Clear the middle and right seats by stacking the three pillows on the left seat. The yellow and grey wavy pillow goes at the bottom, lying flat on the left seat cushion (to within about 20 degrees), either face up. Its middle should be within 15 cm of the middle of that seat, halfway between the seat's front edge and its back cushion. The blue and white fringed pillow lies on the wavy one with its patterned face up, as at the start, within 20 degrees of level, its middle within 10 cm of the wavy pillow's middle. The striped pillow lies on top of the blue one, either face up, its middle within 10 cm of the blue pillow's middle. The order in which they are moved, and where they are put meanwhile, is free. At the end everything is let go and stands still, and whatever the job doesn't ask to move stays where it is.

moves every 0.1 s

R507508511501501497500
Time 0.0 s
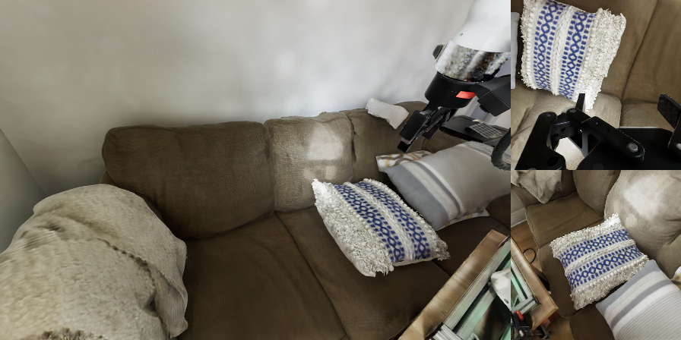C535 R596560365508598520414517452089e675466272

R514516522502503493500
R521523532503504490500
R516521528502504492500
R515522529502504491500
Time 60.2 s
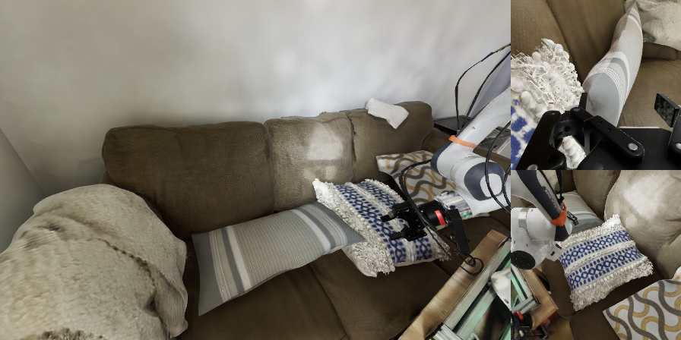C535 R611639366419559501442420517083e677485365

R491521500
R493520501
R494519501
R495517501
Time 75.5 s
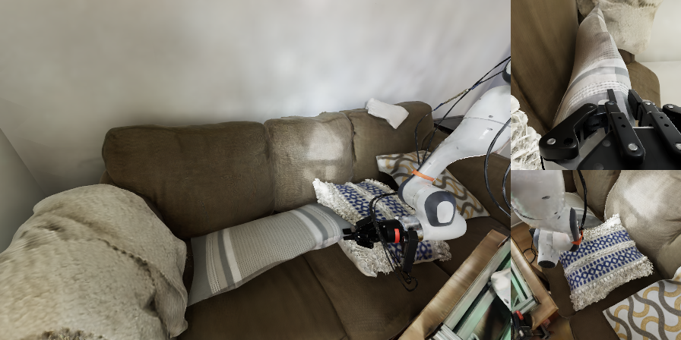C535 R581648367403524504476404512022e677519383

R500496501
R500496501
R504496502
R508496503
R511497503502499500490
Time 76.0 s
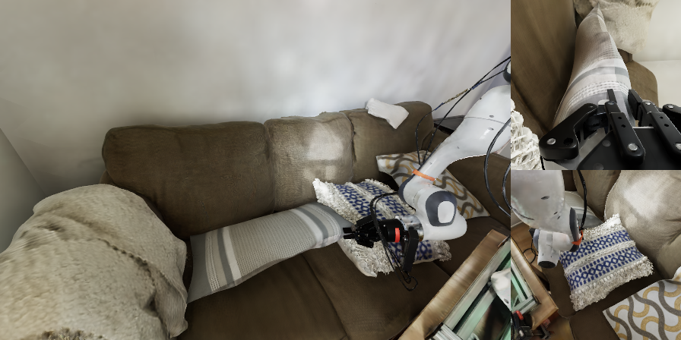C535 R582647368403523505478403513022e677518383

R515500503502498499490
R516502503502498498490
R516502503501497498490
R516502503501496498490
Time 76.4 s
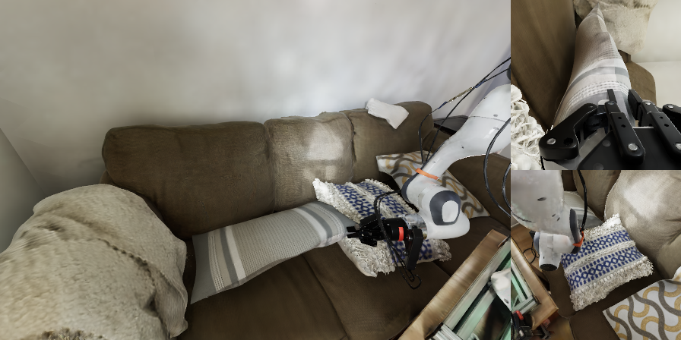C535 R585646368403522503478403512022e679517382

R516502503501495498490
R516503504502494498490
R514503505502495498490
R514504507502495498490
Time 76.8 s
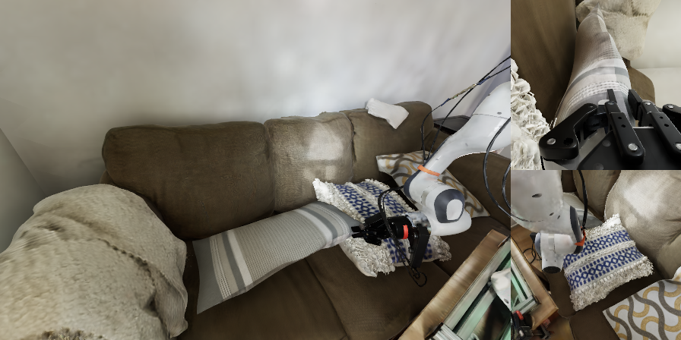C535 R589645368402522498478403511022e679515381

R514505508502495498490
R515505508502495498490
R515505508502495498490
R512505508502496498490
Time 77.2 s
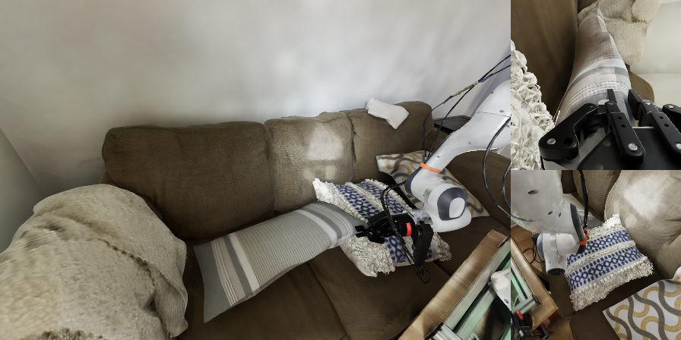C535 R592645368403522493478403510022e680514381

R512505508502496498490
R513505509502495498490
R514506510502494498490
R513506510502495498490
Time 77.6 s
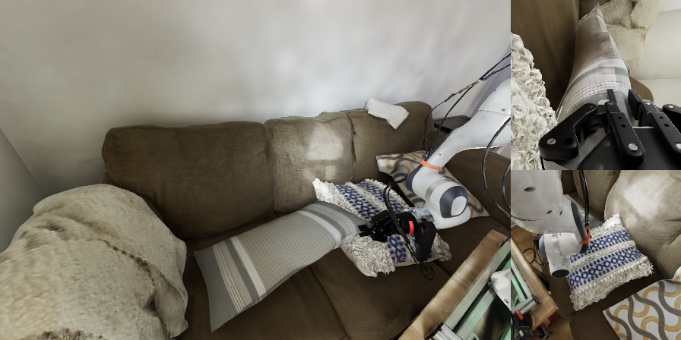C535 R596644369403521489477403510022e680512380

R513506511502495498490
R513506511503494498490
R514506512503494498490
R513506512503494498490
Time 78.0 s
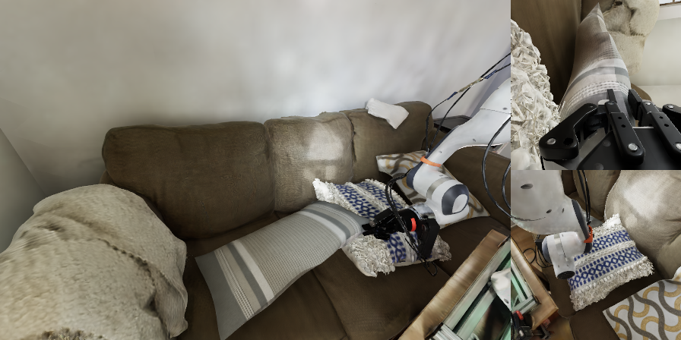C535 R599644369404521484477403508022e680512380

R513506512503494497490
R513506512503494497490
R513506512503494498490
R512506512502495498490
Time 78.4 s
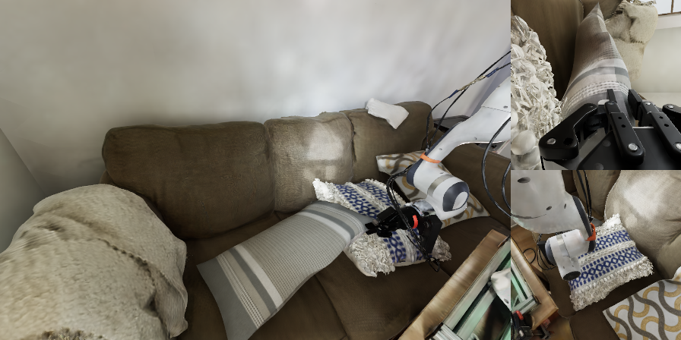C535 R602644370405521478477403507022e680511380

R512507512502495498490
R512507512503496497490
R513507513503496497490
R514507513503496497490
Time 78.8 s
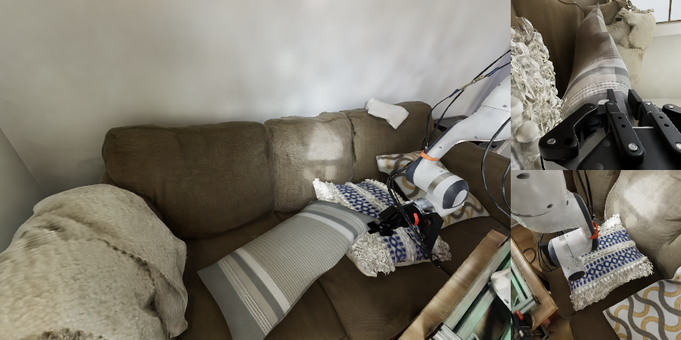C535 R604643371406520473477403506022e679510380

R514508513503496497490
R512508513503498497490
R510509513503499497490
R509509512503500497490
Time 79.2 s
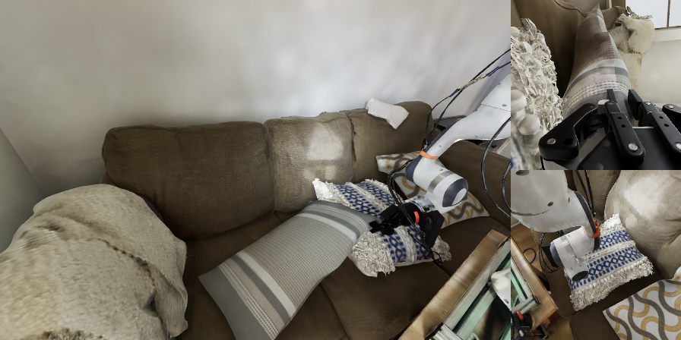C535 R605643371407520470477403505022e679510380

R508510512503500497490
R508510512503501497490
R507510512503501497490
R507509512503501497490
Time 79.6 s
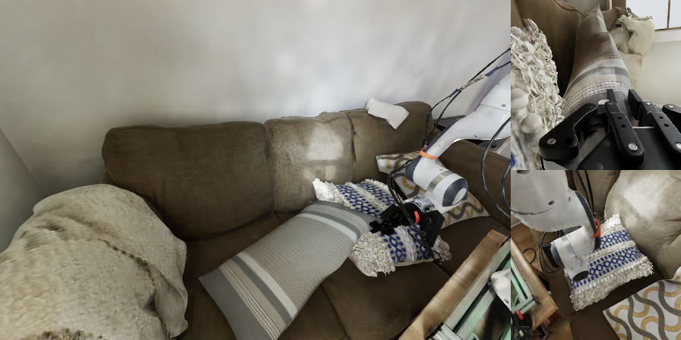C535 R606643371407520470477403505022e678510380

R506509512502501497490
R506508512502502497490
R506508511502502497490
R505507511502502497490
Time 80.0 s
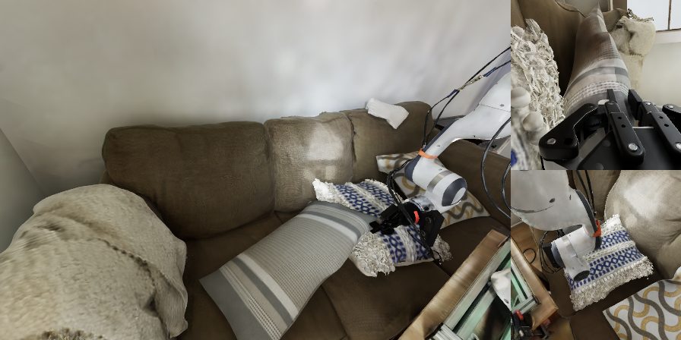C535 R606643371407521469477403504022e677510380

R505507511502502497490
R500504507502500498490
R496502504501499498490
R493500502501498498490
R493500501
R492499498500497499490
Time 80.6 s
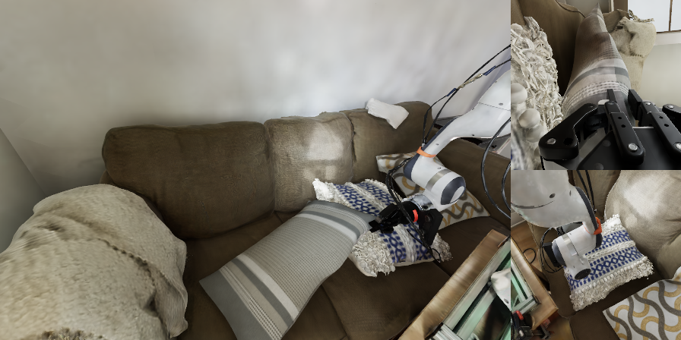C535 R605643372408521468476403503022e676509380

R490498496500497499490
R489498493500496500490
R487497491499495500490
R486496488499495500490
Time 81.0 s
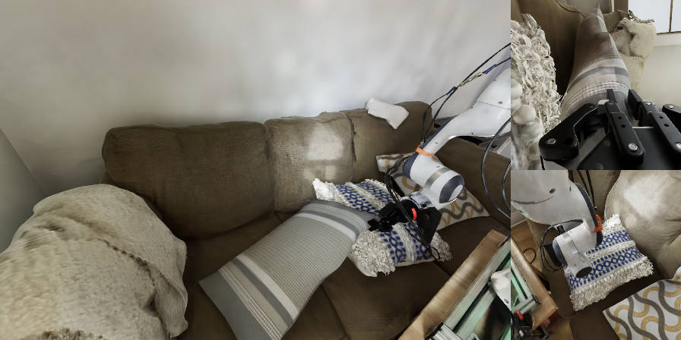C535 R605642372408522467476403503022e676509380

R485496487499495500490
R487497488499495500490
R490497490500497500490
R492498492
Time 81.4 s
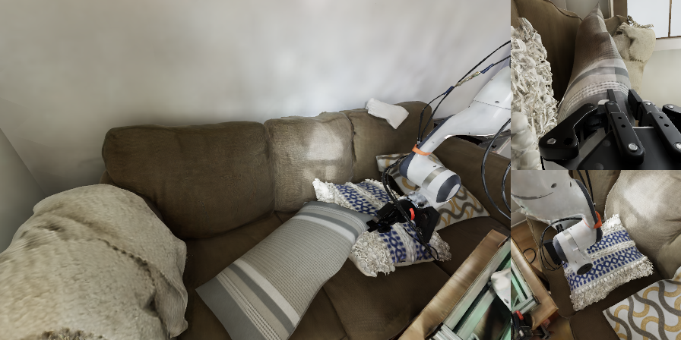C535 R603642371409522464476403503022e674509380

R493498493
R494498493
R494498493
R494498494
R496499495
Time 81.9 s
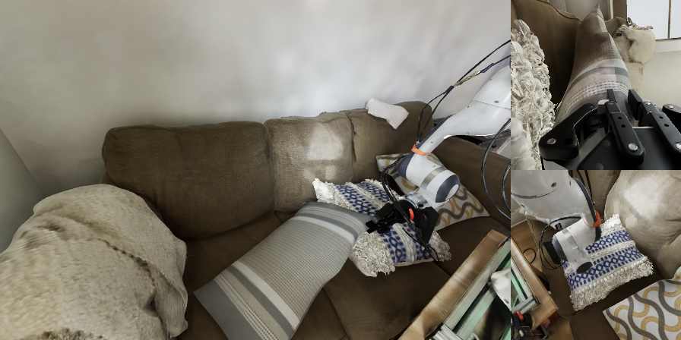C535 R601642369410521463476403503022e673509380

R498499498
hold
R502499502
R502500502
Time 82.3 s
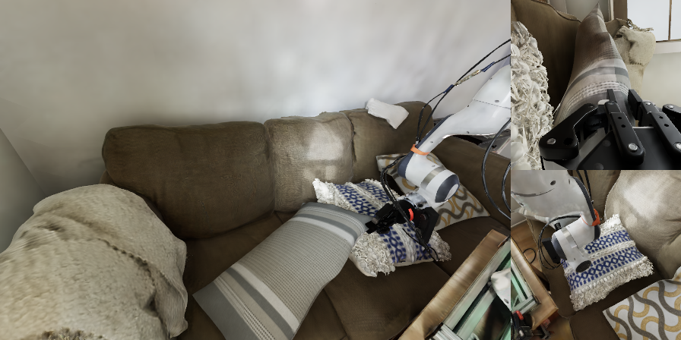C535 R601641369410522463476403503022e673508380

R501500502
hold
hold
hold
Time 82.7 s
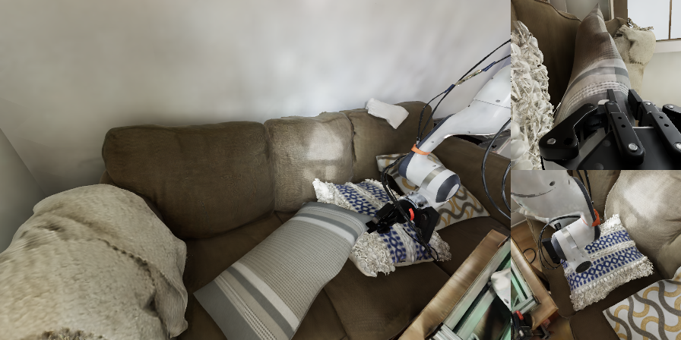C535 R601641369410522463475403503022e674508380

hold
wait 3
R504499496504499501490
R508498493507498502490
R515487492511498503490
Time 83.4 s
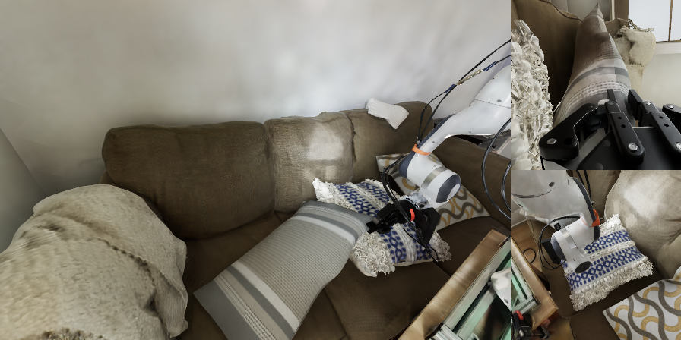C535 R602641368410522463477403499022e674507380

R520477494513498502490
R521463499512499502490
R520451505511500502490
R515440511509501502490
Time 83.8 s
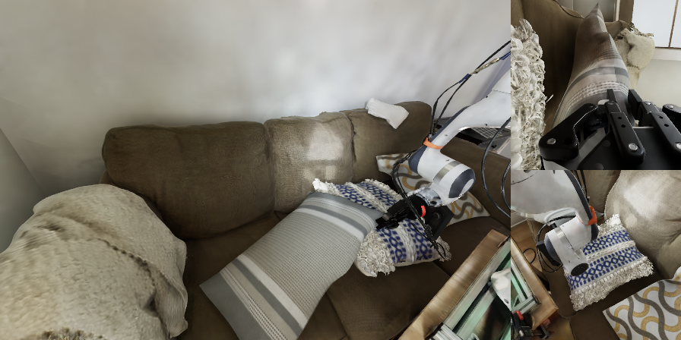C535 R607634369410525465477403489022e677498375

R509432515508501504490
R501428519506502505490
R496427522503503505490
R493428524501504505490
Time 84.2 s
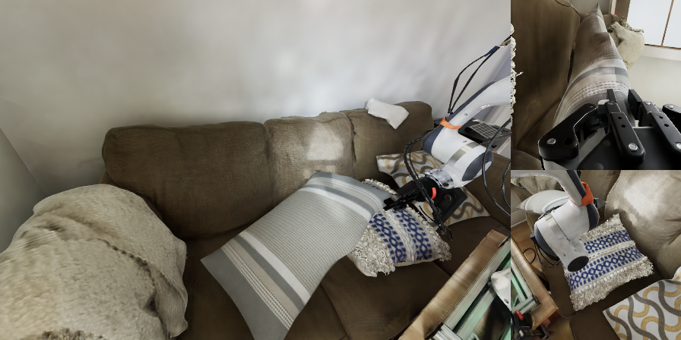C535 R609616374408524468481403483022e676484364

R490428527500505505490
R484429531500507506490
R479430534500508507490
R472431536500509508490
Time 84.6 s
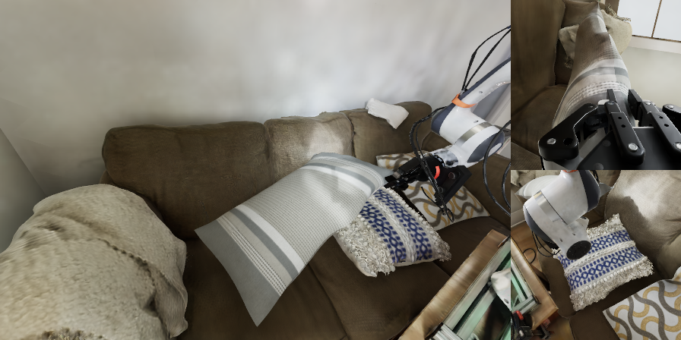C535 R605598382406521472484403483022e672474354

R467433538500509509490
R464434539500510510490
R462434540500510510490
R462434540500509510490
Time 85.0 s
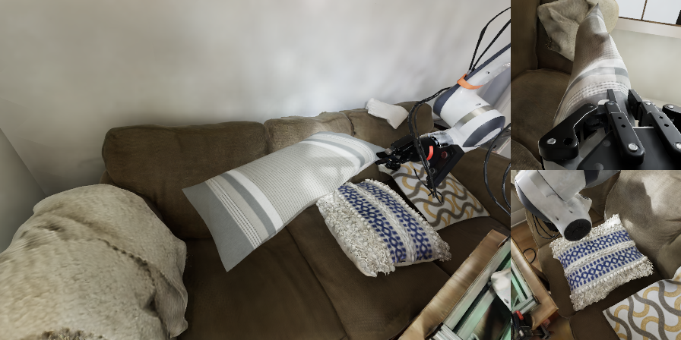C535 R595582391403515480489402484022e667468346

R461433541500509510490
R459435544500509510490
R457436548500509511490
R468450539501506509490
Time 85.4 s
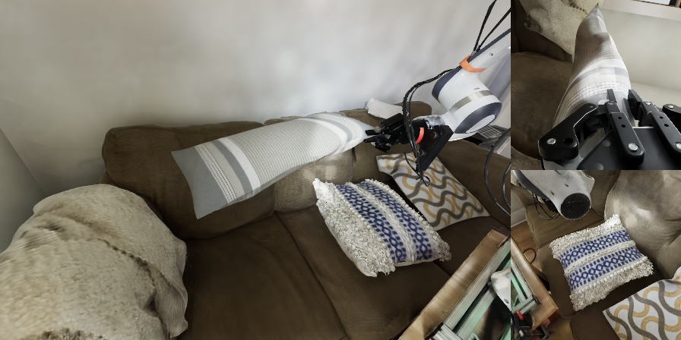C535 R585568400401509487493401484022e662465340

R471460541501505509490
R472467544500505508490
R470471550500505508490
R466476556500506508490
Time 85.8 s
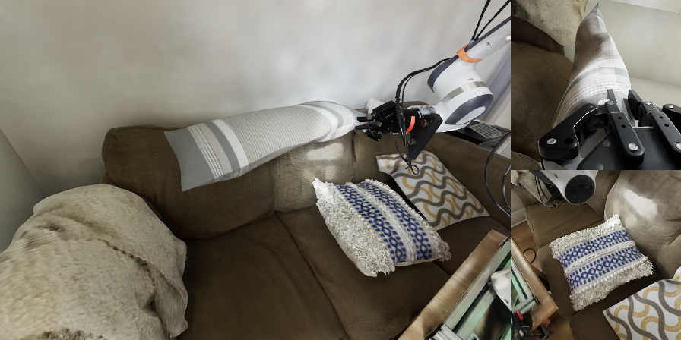C535 R579561407401506490496401483022e660464340

R464482559500506508490
R465486559499505507490
R472489550499504507490
R475490548499504507490
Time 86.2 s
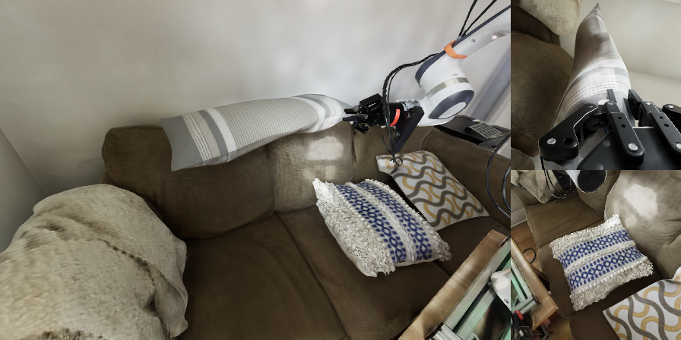C535 R571559416400504491497401483022e660467345

R477490545499505507490
R478490543499505506490
R479490540499505506490
R481490537499504505490
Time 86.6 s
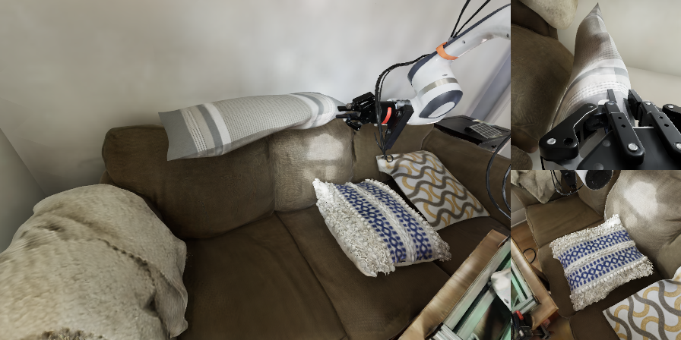C535 R568559422400503493499401483022e660469349

R482490535499504505490
R484490533499504505490
R484490532499504505490
R484490532499504505490
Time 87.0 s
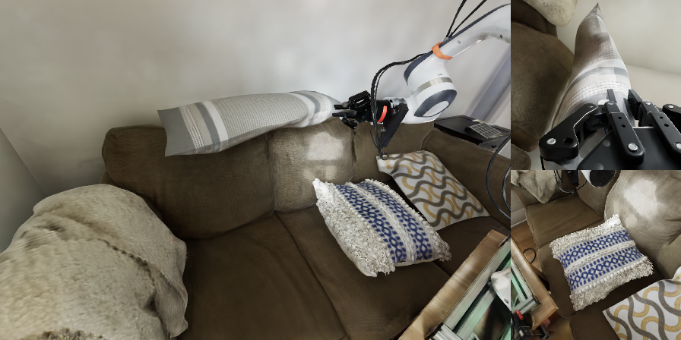C535 R566559425400502493499401483022e660471351

R485490531499504505490
R486490529499504505490
R488490526499504505490
R489490525499504505490
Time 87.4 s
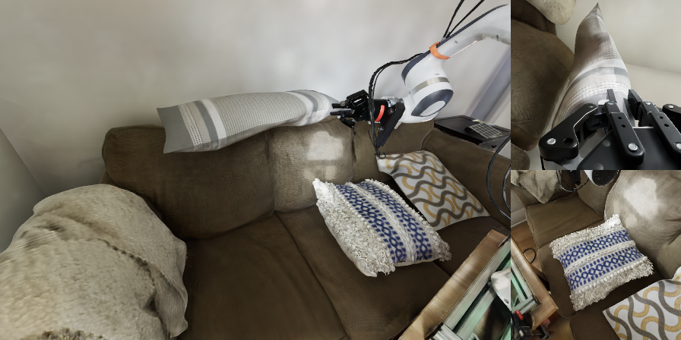C535 R565559426400502494499401483022e660471352

R490491524499504505490
R490491523500504505490
R490491523500504504490
R491492520500503504490
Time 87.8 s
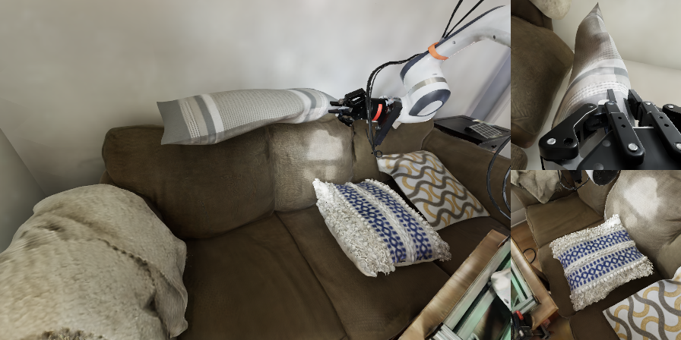C535 R563557429400499496501401483022e659472353

R495495514
R498498508
R501500503
hold
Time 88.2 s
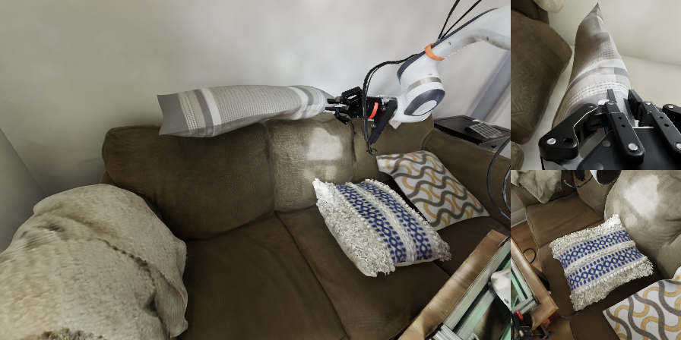C535 R562557433400498497503401483022e659474355

R502499498
R501498497
R500498497
R500497497
R501498497
R501498497
R501498497
R501498497
R501498498
R502498498
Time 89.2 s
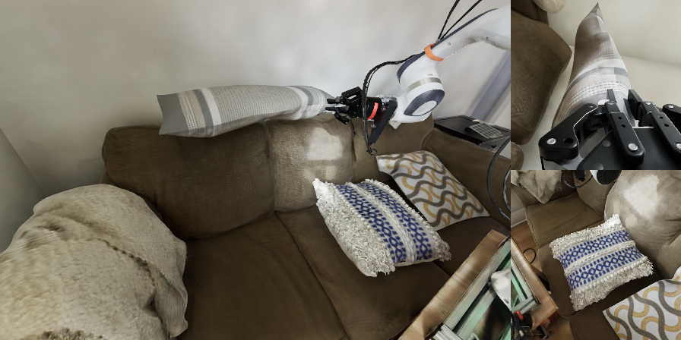C535 R562557433400497497503401484022e659474355

R502499498
R502499498
R501500498
R501500498
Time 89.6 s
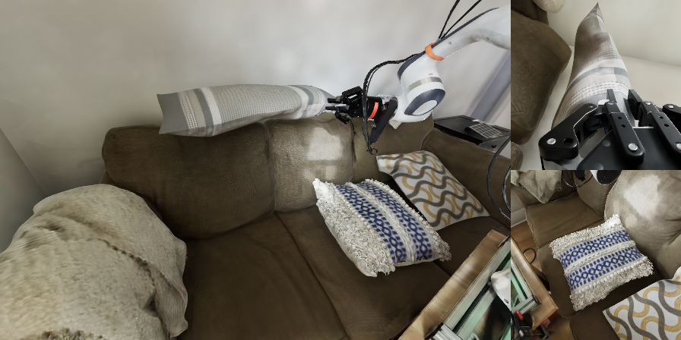C535 R562556433400497497503401483022e659474355

R501501498
R501501498
hold
hold
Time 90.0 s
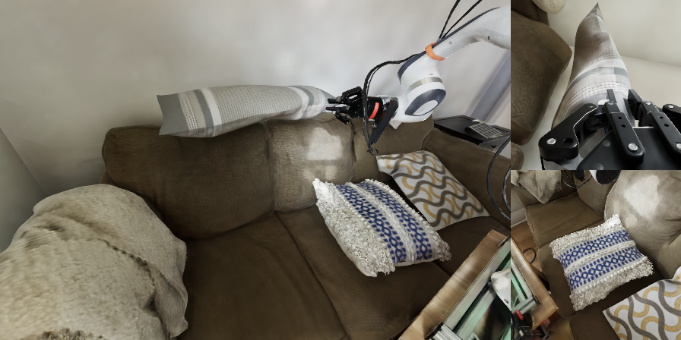C535 R562557432400497497503401484022e659473355

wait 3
R493502513
R486505526500501501490
R479507539
R479509538
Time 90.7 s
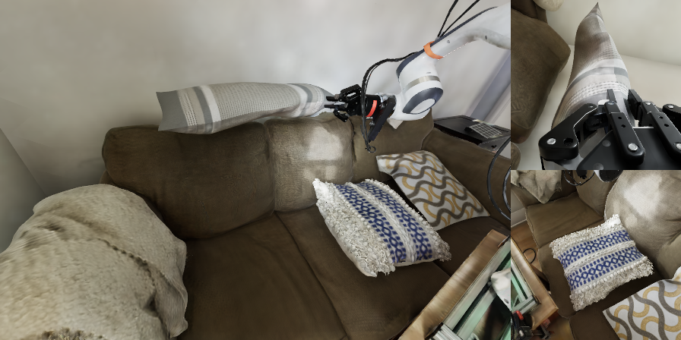C535 R561555436400497497504401483022e659475357

R476515544500502501490
R474519548500502501490
R471520553501503502490
R476519545
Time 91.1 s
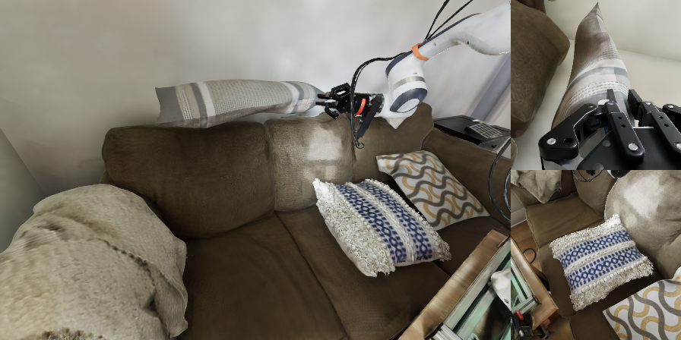C535 R555557445400495498505402482022e657481363

R476524545
R476529546
R476532546500503500490
R476540545
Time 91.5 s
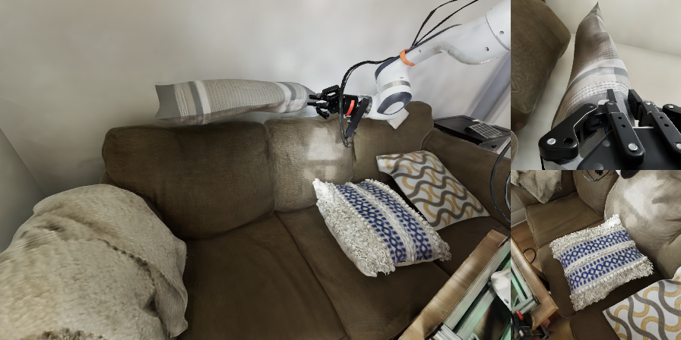C535 R551560454400494500506402482022e656488369

R477546542
R480546537500502500490
R483546531
R487543525
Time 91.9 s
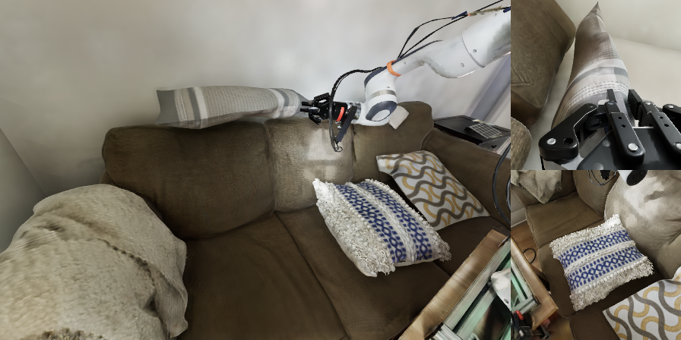C535 R547569461400493501507402482022e653498376

R489540520
R491531516
R492528513502501499490
R493526511503501499490
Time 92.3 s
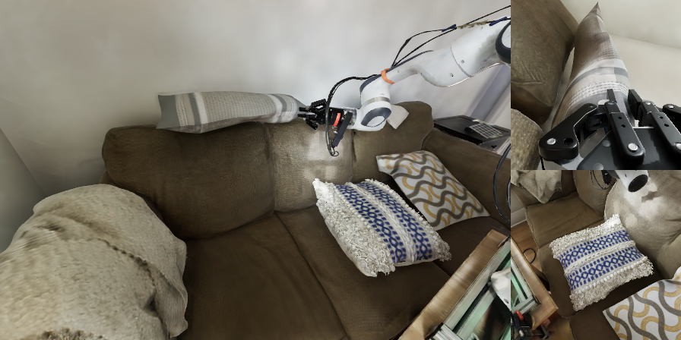C535 R546576464400493501507402483022e652505380

R493525509503501499490
R493526508503501499490
R493526507503502499490
R493527507503502499490
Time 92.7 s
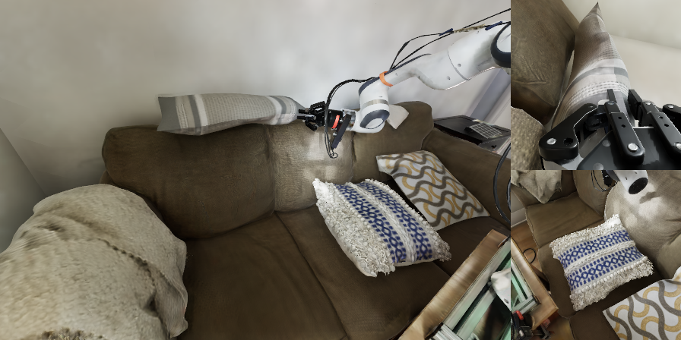C535 R546578464400492501507402483022e652507380

R494527507503502499490
R494524508503501499490
R494523508
R494522508
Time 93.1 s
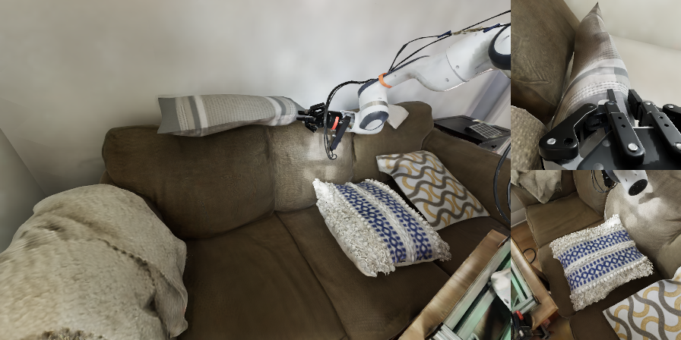C535 R546579464400492501507402482022e652508381

R494522507
R494521507
R495521506
R495520506
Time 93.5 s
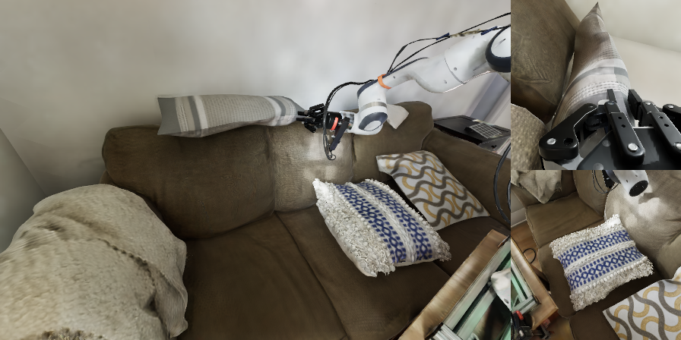C535 R546580465400492500508402480022e652509381

R495518505
R495517505499502498490
R496516504499502497490
R496516504499502497490
R496516504499502497490
R495510503499502496490
R493505502500503495490
R492500501501503494490
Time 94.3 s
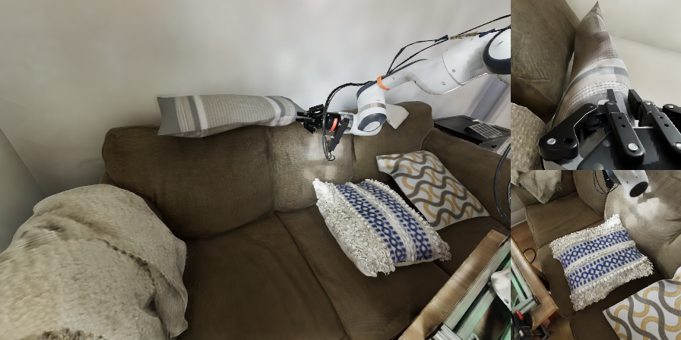C535 R545581465400491500508403479022e652510382

R491495501501503493490
R492495500501503494490
R493496499501503495490
R495499498500502495490
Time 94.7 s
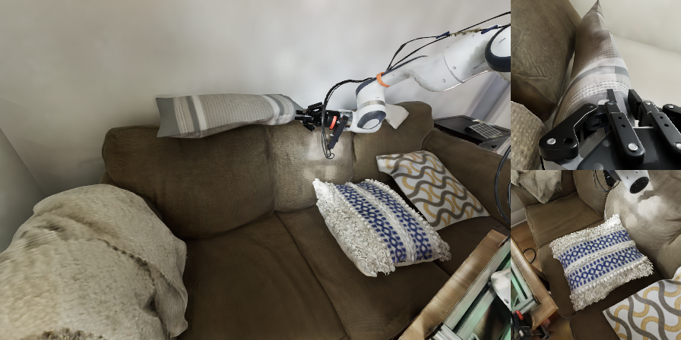C535 R544579466400493501506403478022e651509381

R496500498500502496490
R497501498499502496490
R497501498499502496490
R497501497499502496490
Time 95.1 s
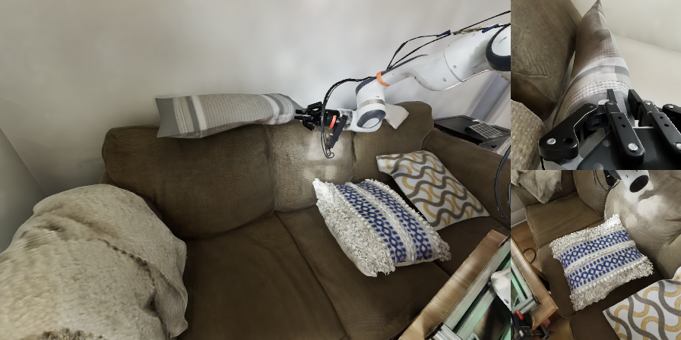C535 R544579467400494502505403478022e651508381

R498502496499502497490
R499503495499501497490
R499504495
R499505495
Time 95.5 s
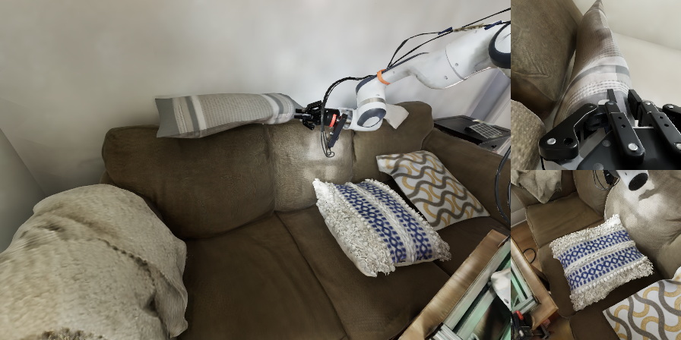C535 R543578467400495503504403478022e651507380

R499505496
R500505496
R500505496
R500505497
